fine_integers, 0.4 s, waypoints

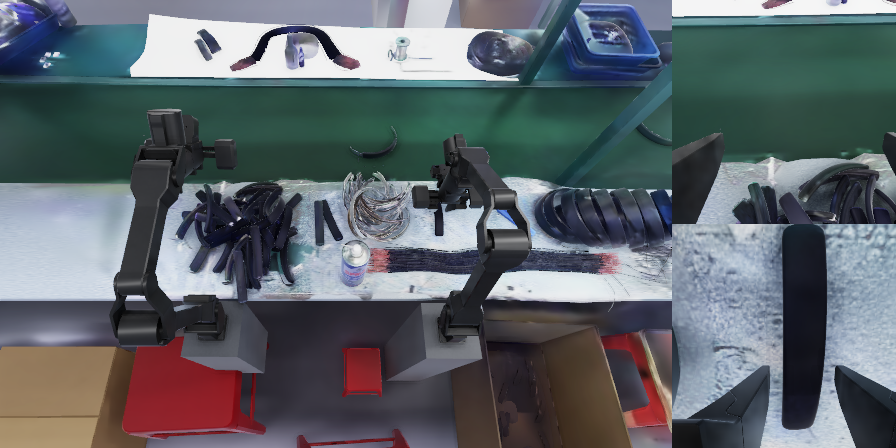R 329 -304 49, 3 0 -100, 2 -100 0, 35. L 355 307 279, 78 1 -63, 1 -100 -1, 86. Camera -190 6 963, 46 -1 -89, 1 -100 2
32864,-30420,4906,31403,285,503,3522,35474,30748,27911,-28272,-38,-13508,8600

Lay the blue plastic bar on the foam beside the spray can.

32267,-36482,8878,31259,3134,534,4398,35474,30742,27923,-28270,-31,-13513,8600
